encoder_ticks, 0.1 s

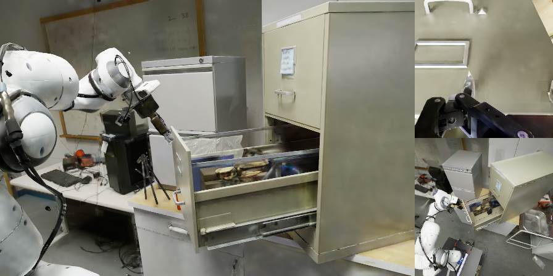R joints 19 -18 2 -111 -29 104 70, 517 76 400, 37 -35 -86, 69 72 1, 83. Camera -177 -528 627, 81 53 -25, 53 -84 -6
2266,1838,2073,785,1723,3233,2840,83

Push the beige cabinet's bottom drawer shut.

2238,1886,2029,802,1690,3309,2797,83
